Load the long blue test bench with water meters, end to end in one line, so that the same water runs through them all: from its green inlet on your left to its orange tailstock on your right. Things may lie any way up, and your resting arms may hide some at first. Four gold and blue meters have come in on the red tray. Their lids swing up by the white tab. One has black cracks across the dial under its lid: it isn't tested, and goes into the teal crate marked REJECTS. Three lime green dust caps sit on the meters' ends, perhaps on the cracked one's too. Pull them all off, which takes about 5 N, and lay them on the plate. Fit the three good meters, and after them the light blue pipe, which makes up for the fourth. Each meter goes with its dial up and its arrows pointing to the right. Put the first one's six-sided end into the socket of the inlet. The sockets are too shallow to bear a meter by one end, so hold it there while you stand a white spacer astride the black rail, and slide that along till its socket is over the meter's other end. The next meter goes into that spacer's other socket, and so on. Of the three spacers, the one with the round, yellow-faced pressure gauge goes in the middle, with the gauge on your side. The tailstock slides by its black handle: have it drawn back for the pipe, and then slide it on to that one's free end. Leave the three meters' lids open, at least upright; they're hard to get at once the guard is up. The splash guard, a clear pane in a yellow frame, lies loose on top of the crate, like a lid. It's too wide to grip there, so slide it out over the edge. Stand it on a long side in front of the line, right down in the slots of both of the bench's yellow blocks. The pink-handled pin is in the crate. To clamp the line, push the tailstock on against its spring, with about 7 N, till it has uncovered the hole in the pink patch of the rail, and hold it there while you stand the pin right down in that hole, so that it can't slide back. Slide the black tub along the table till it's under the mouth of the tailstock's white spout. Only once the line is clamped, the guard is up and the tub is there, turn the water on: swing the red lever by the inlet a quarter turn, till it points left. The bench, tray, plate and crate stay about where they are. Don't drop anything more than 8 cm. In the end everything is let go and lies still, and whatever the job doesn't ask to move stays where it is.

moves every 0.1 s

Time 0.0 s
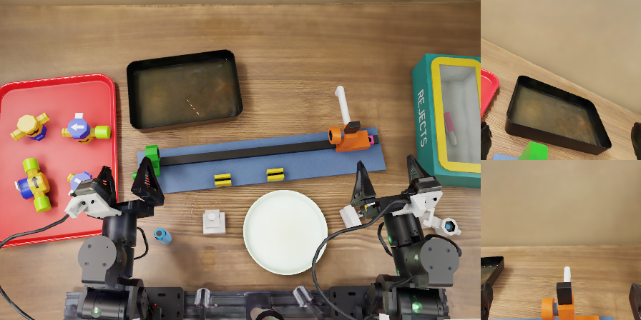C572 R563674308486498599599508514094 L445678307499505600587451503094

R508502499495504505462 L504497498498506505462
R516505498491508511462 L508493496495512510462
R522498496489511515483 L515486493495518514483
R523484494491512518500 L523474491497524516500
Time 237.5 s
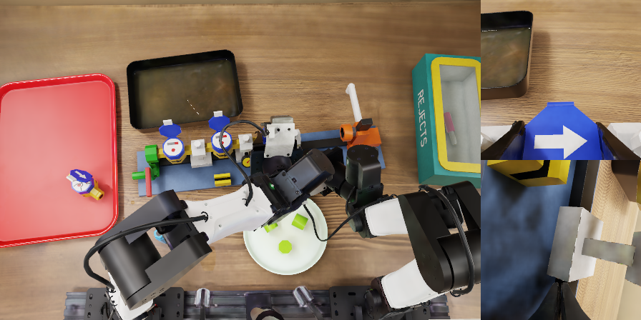C572 R535722327452556568476418552002 L513703331491549587599501510044

L500501500500498497490
L500501500499502504490
L501501499499502503490
L501501499500500500490
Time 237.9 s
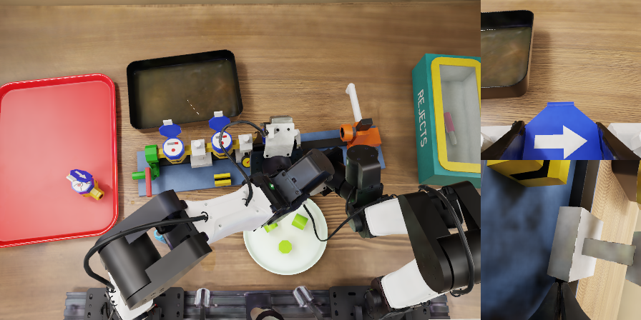C572 R534722327452556568477418552002 L513703331491549587599501510044

hold
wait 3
R508498500
R517496500
R525491495
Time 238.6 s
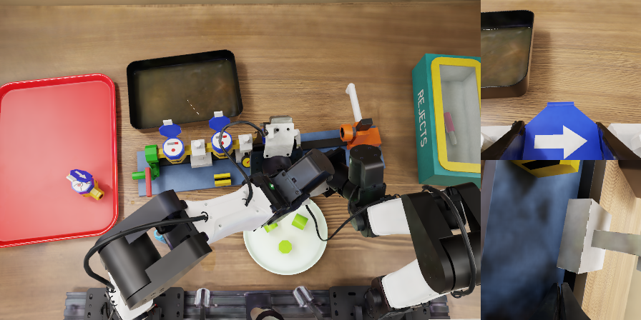C572 R538723327453558567478419555002 L513703331490549587599500511044

R529486490503498500500
R528487477501497499500
R527491468498496499500
R522492470499496499500
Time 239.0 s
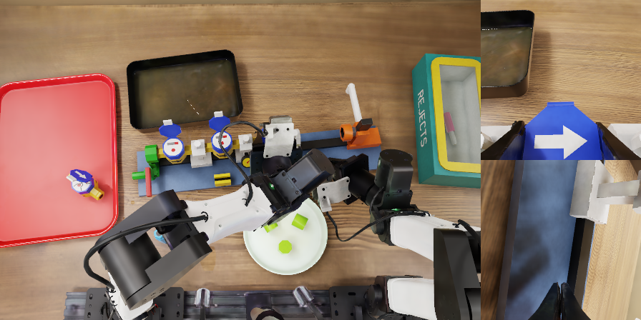C572 R548719321455561565479422558002 L513703331490549587599500511044

R526481480500500498540
R532473486498504496540
R538469493498506494540
R541468502499507492540
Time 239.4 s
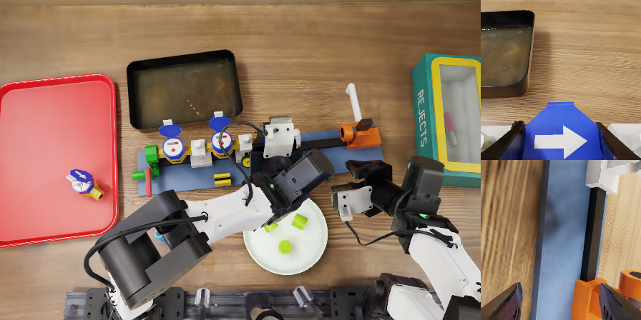C572 R559714313461569561482430569063 L513703331490549587599500511044

R538477501498506491537
R540484503494506491517
R545487507491507491505
R540489509492506492500
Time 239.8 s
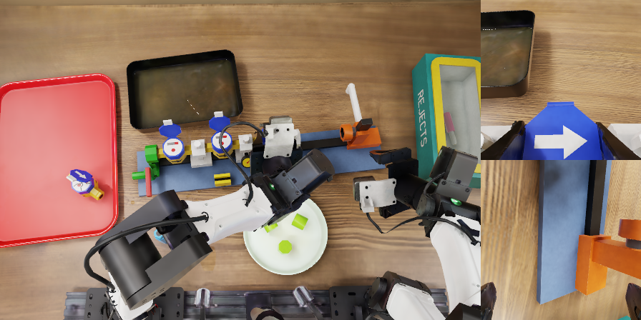C572 R570709312470578555486439578089 L513703331490549587599500511044

R539490514491506491500
R540490517489507492500
R540489519490508492500
R538489524489508491500
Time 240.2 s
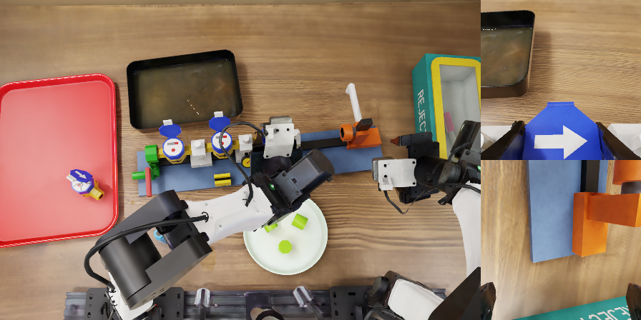C572 R579706317477585547489450586090 L513703331490549587599500511044

R535490528486508490500
R530492527487507491500
R529493528487508491500
R530493528485509491500
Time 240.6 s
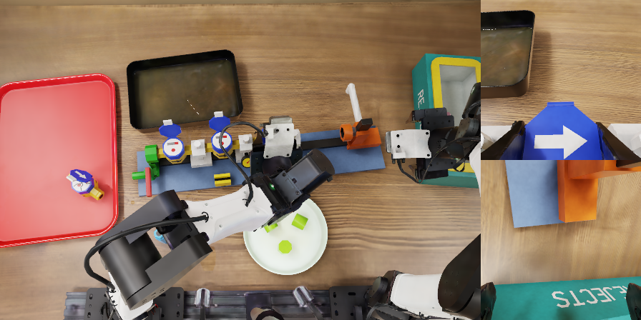C572 R589702326486594532492467594090 L513703331490549587599500511044

R530494530486509491500
R531494532487509490500
R530494532486509491500
R529495533487508491500
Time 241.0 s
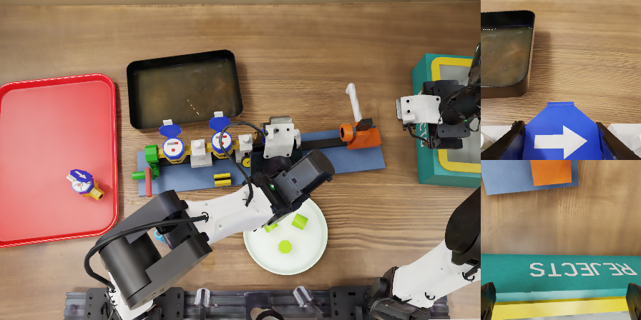C572 R596699337495598517498483599090 L513703331490549587599500511044

R525498530490507492500
R521500525492506493500
R518500520494505494500
R515501517495504494500
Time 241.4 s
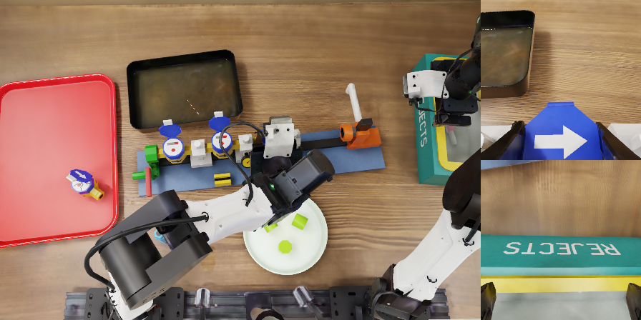C572 R602697345500600508503492600090 L513703331490549587599500511044

R513502513495503495500
R511503511496502496500
R510504509496502497500
R509505508496501497500
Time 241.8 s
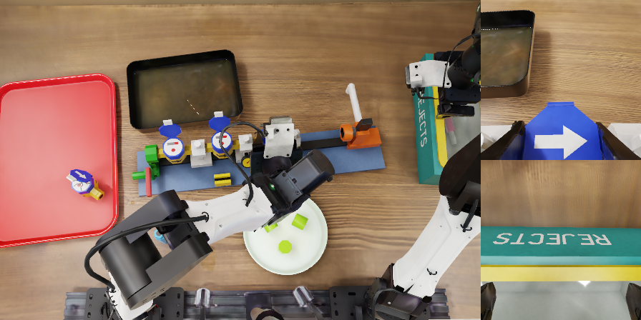C572 R604696348503600504505496600090 L513703331490549587599500511044

R509505508496501497500
R509505508496501497500
R508506506497501498500
R507506504
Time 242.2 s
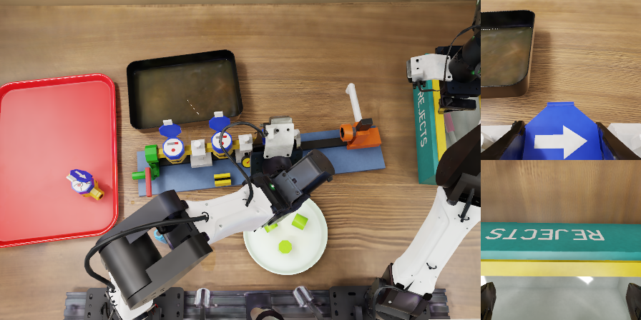C572 R605696351504600502506498600090 L513703331490549587599500511044

R505506501
R505506500
R504507500
R504507500
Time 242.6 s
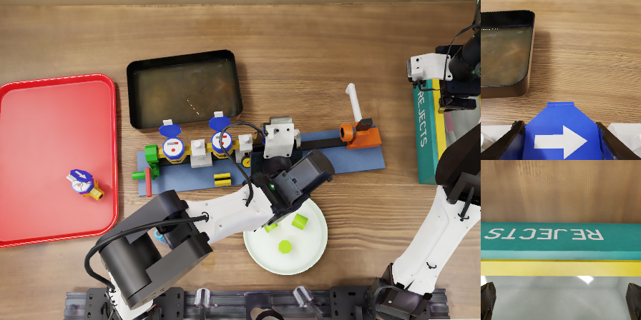C572 R605696351504600502506498600090 L513703331490549587599500511044

R504506500
R503504500
R502501500
hold
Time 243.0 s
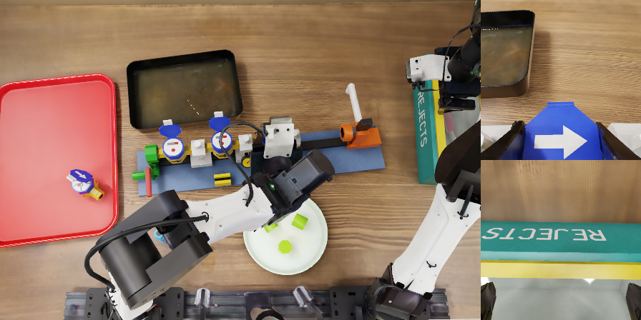C572 R605697351505600501506499600090 L513703331490549587599500511044

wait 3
L501500499
L502500498
L502500499500501500516
L502500499500501500516
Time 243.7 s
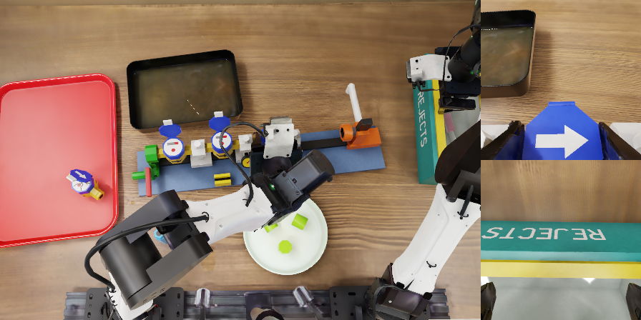C572 R605697351505600501506499600090 L513703331489549587599501512054

L503500499500501500510
L504500499
L504500499
L504500499
R499509498 L505490500501501496500
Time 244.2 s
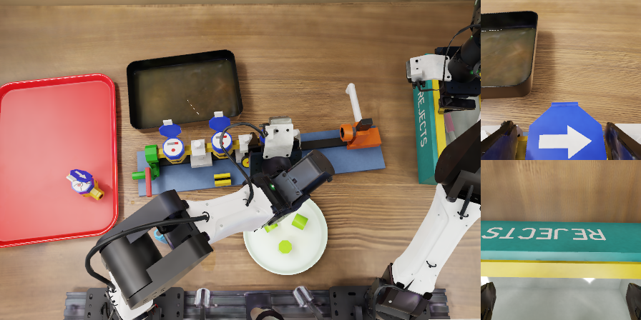C572 R605697351505600501506499600090 L512703331489548587599502512059

R498518497500501499500 L505480500503501494500
R496524493 L504480500503501494500
R496520490 L504481501502501494500
R497510493 L503484488501501496500
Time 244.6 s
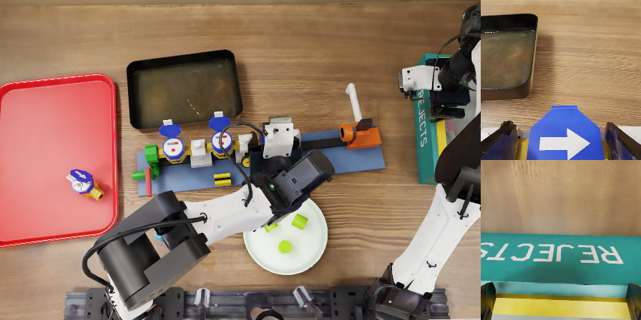C572 R605707350505600499506501600090 L512702331489548587599501512059

R498502494 L504488475500501497500
R498501494 L503488464500501498500
R498501494 L499490460501500498500
R498501494 L501484465503498495500
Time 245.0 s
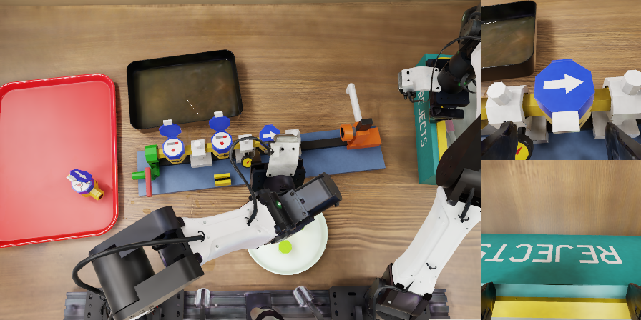C572 R605707351505600500506499600090 L513702319489551585599508508059

R498501494 L506477469504497492500
R498501494 L507477482505497491500
R498501494 L508477495506497489500
R498501495 L502488504504497491460
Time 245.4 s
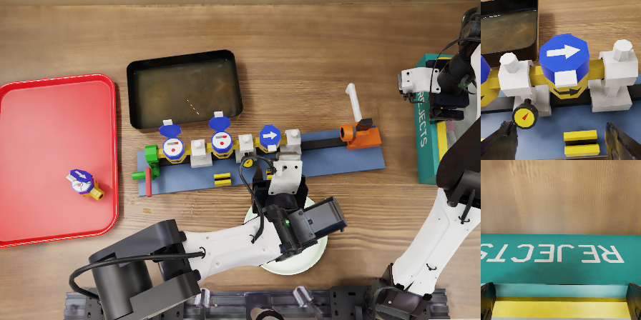C572 R605707350506600501506499600090 L514701312489550586599508508048

R498501496 L498498506502497494460
R498501498 L495505504500498497472
R499501499 L490511504499498499489
L489515504498498501500
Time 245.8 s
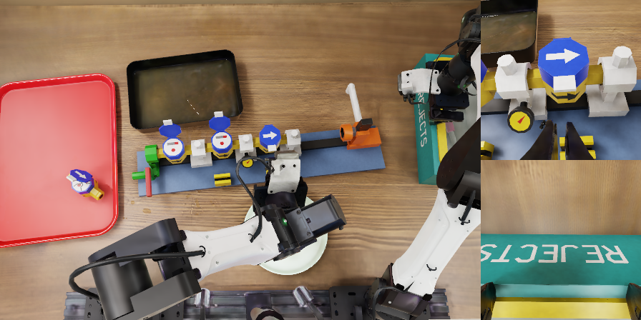C572 R605707349506600500507499600090 L514702313490550586599504509007

L491515503498499502500
L496512503498499500500
L500508504499499498500
L502505506500499496500
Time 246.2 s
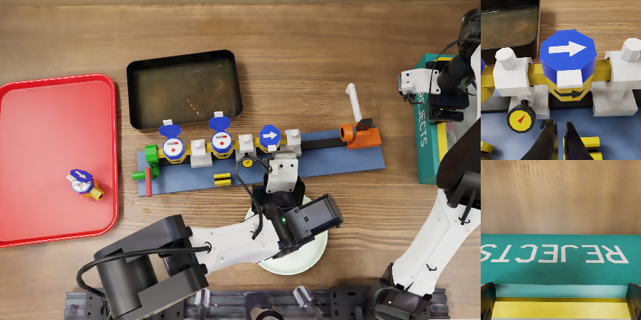C572 R605707349506600500507499600090 L513704314489550586599504510007

L504503507500499495500
L504503507500499496500
L503503505
L502502504
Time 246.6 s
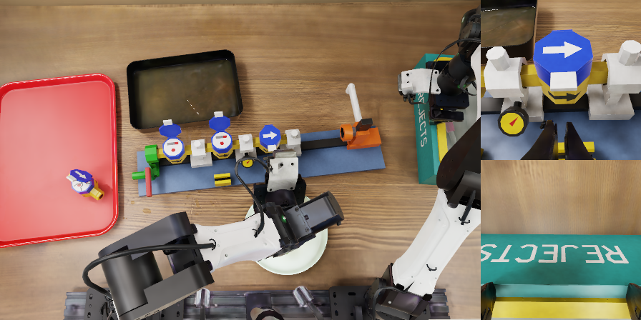C572 R605707349506600500507499600090 L514706315489549586599502511007

L502499503
L502499503
L502499503
L502499503
L502499503
L502499502
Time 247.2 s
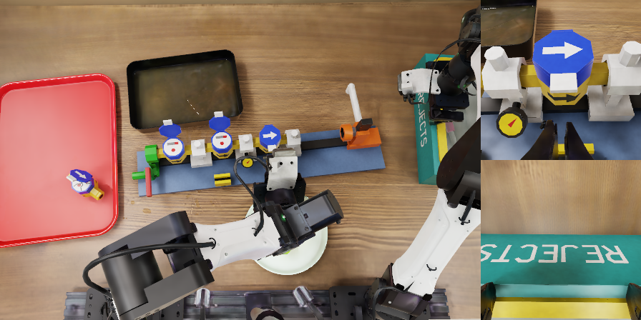C572 R605707349506600500507499600090 L514706316490550586599501511007

L502498502
L502498501
L502498501
L502498501
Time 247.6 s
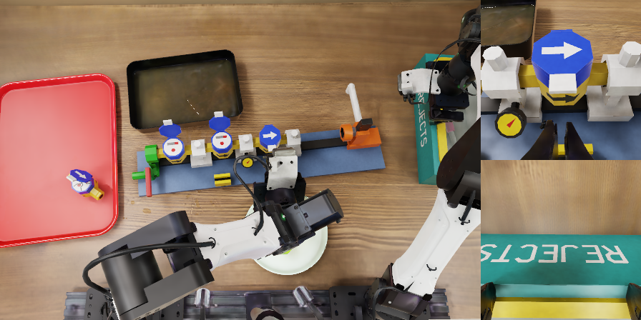C572 R605707349506600500507499600090 L514706316490550586599501511007

L501498501
hold
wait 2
R509501501500504500500 L500499505
R517501502500508500500 L499500510
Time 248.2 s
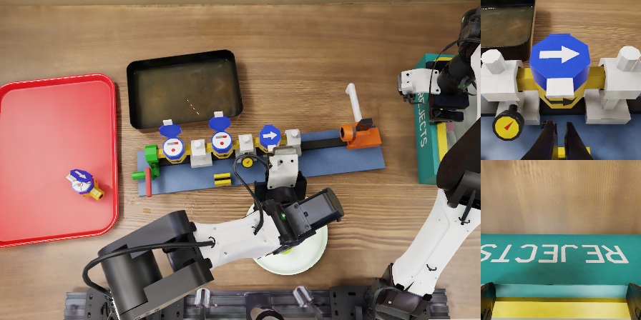C572 R605707349506600500508500600090 L515705317491550586599499511007

R525501504500512496500 L499501514
R530501505500514492500 L498503514
R527501503500512492500 L499504508
R529501502498512488500 L499503503
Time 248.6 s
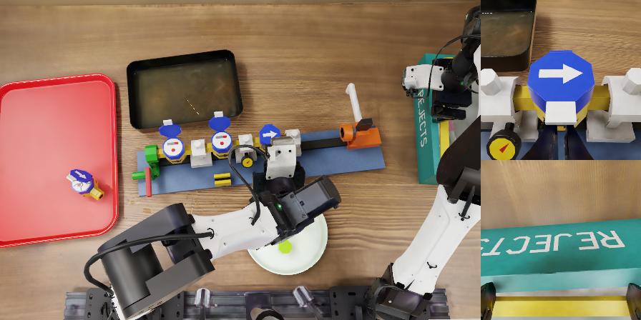C572 R608707350509600499516500599090 L514705321490549586599499512007

R529502501497512485500 L501502500
R529502502497511484500
R526502500497510485500
R524502500497508487500
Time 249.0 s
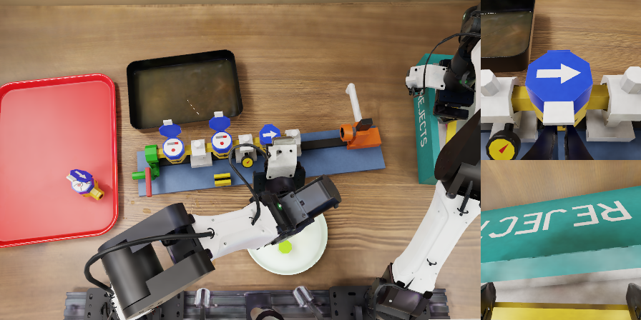C572 R614709350520598493525502597090 L514705321490550586599500511007

R522497502499508489500
R521491504501507489500
R520490504501507490500
R517490503501506492500
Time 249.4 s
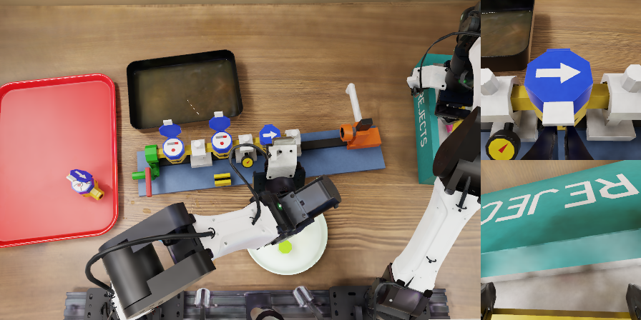C572 R618710350527596489531502595090 L514706321490550586599500511007

R513491503502504494500
R511491503502503496500
R509492503502502496500
R509492504502502497500
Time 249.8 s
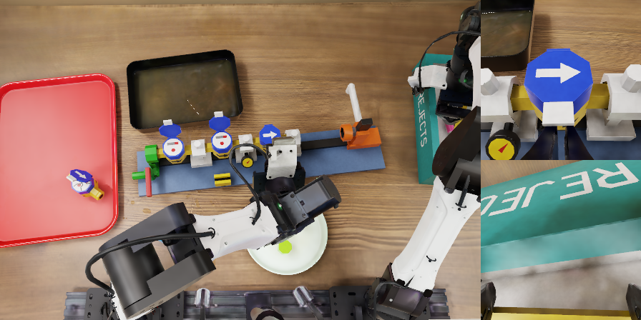C572 R619710350529595488533502594090 L514706321490550586599500511007

R508492503503502497500
R507494503502501498500
R504495502
R503495502
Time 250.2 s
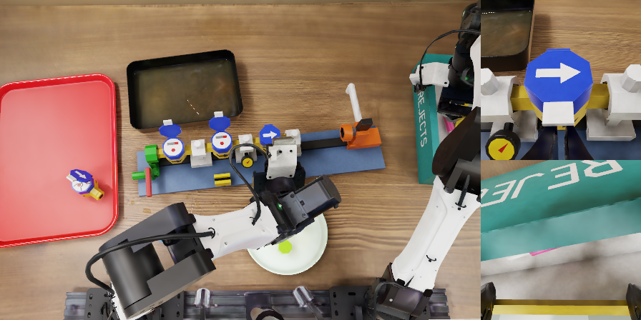C572 R620708351531594489533500594090 L514706321490550586599500511007

R502498500
hold
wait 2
R498487500 L498488499500500499500
R494474501 L497475498
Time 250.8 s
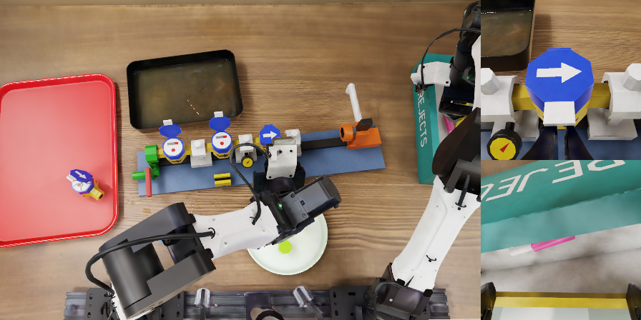C572 R620706350531594488533501594090 L514706321489551586599503511007

R487472503506498503500 L497468501
R480479504510496506500 L500460505503500494500
R468486495510494514500 L500463510503500494500
R458482491511491519500 L497468513502500496500
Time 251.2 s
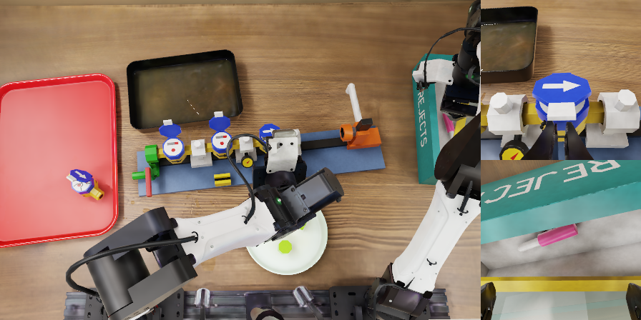C572 R617702349527596493533498595090 L514698322490550586599500511007

R455482486508490524500 L497479518501500498500
R455486481505490527500 L498487521
R452490483505489528500 L499491523
R451491484505489529500 L499494523
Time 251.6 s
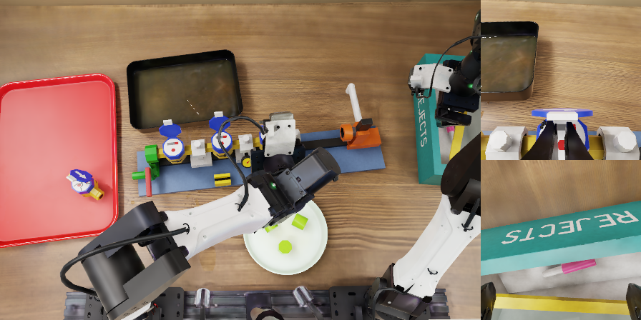C572 R607700344508600498527500596090 L513694329490549586599498512007

R448488488506488529460 L498498522
R447486489507488529460 L498501522
R447486489508488528467 L499502515
R447485488508488528486 L500502507
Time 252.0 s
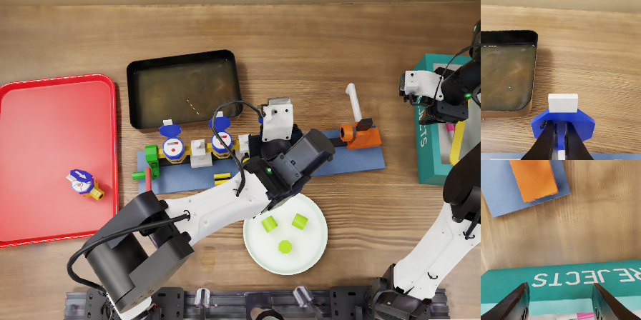C572 R595699340483599499517503598043 L512693336490549586599498513007

R445484490508488528493 L501501501
R446484491508488526500
R452484493508489522500
R456484493508490520500
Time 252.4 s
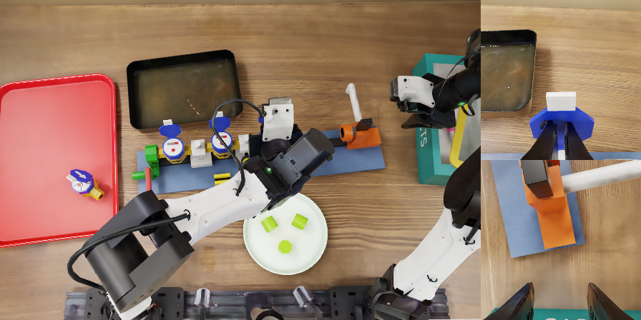C572 R584699337463593500508503600037 L512694336491550586599499511007

R459484493508491518500
R464484493507492517500
R468485494507493515500
R472486495506494513500
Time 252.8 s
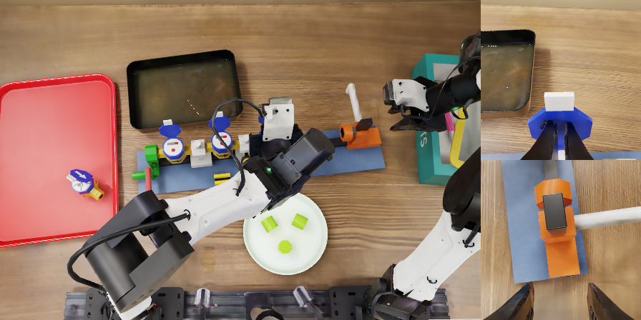C572 R577698335450587501502500600037 L513694336491550586599499511007

R473486496504495513500
R474486498502495513500
R475488500501495513500
R476490504501495513500
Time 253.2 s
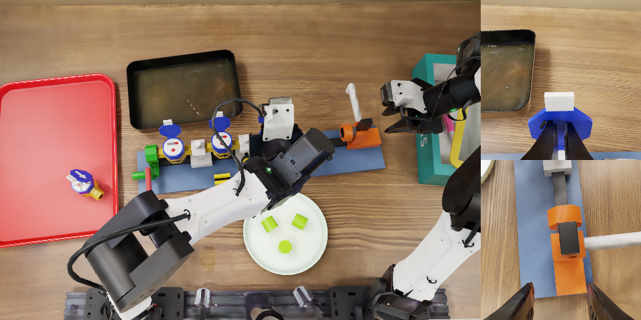C572 R572695334443582498499502600037 L513694336491550586599499511007

R479493506502496511500
R482496505502497509500
R485495504503498507500
R487495504502498506500
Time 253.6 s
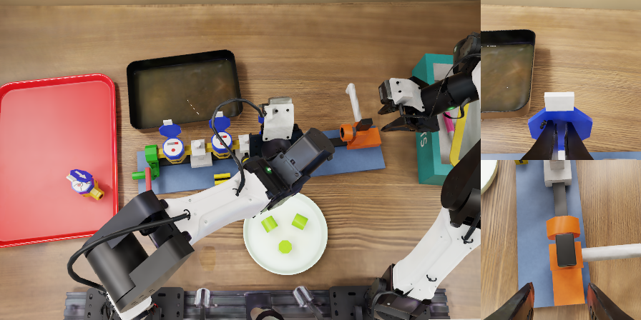C572 R571695334440580497497502600037 L513694336491550586599499511007

R488495503502498506500
R488495503502498506500
R490496503502499505500
R494497502501499503500
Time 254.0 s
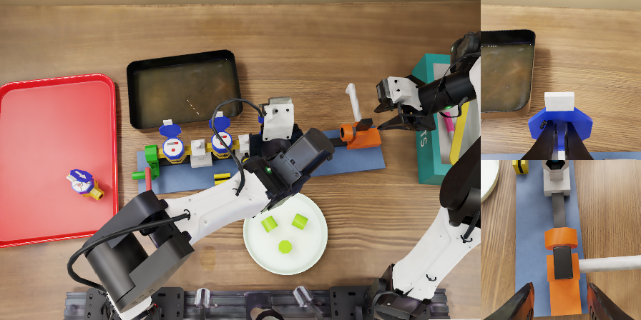C572 R568694335437578497496500600037 L513694336491550586599499511007

R497499501
hold
hold
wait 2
R497505498 L499497485500500502500
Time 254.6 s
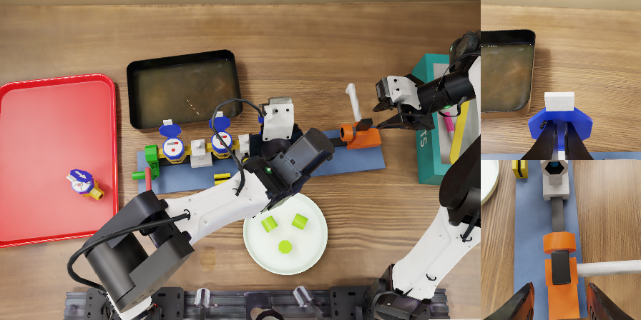C572 R568694335436577497496500600037 L513694336491550586599499511007

R494509496500501499500 L498495471499500503500
R492513494 L497492459500499503500
R493510490497502500500 L499488463
R493506495 L499478468502500497500
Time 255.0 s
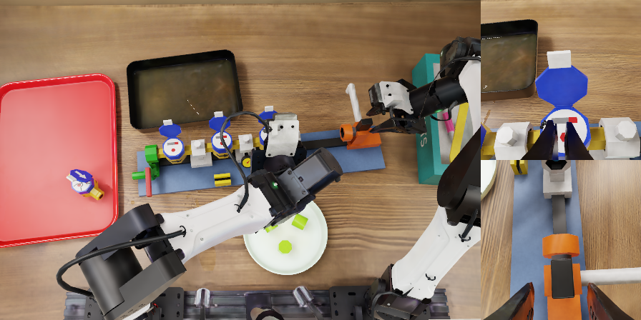C572 R566699335436577496494500600037 L513693326490552585600504509007

R493507499500502500500 L499471471499501497500
R493508500 L500467474499502496500
R495505497 L494479479496503497538
R497502496 L483495484492504501538
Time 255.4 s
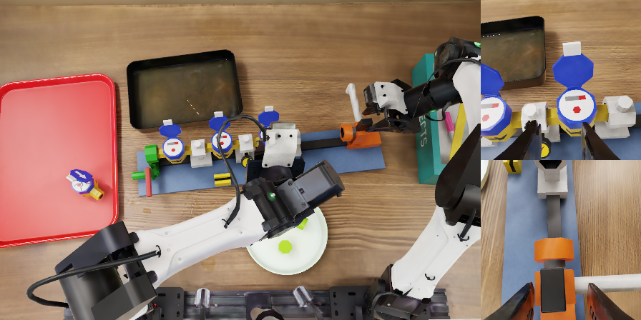C572 R564700336436577498494498600037 L511687319491555583600506507027

R498502495 L478507485490505504517
R498502495 L475514482485508508500
R499502495 L474516479481510511500
R499501496 L476513477479513511500
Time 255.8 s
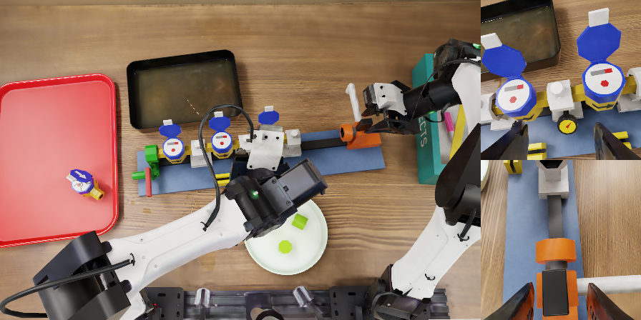C572 R564701335436577497495500600037 L503689315490567573599515499044

R499499497 L478512476478514510500
R500498498 L484505478479516507500
R500497499 L489497481480516505500
R500496500 L490497481480516505500
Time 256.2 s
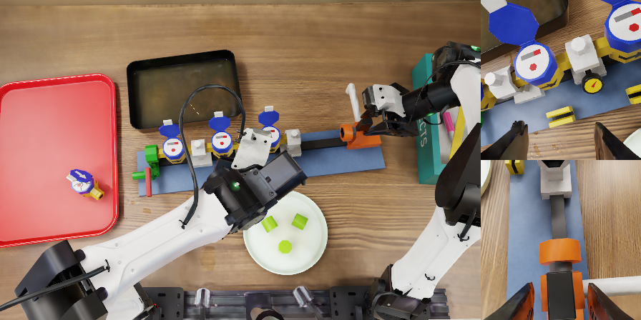C572 R564702335436577496496501600037 L495691309490581557595524482044

R500496501 L490497481481516504500
R500496500 L487500479481516505500
L485501478480516506500
L486504479480516506500
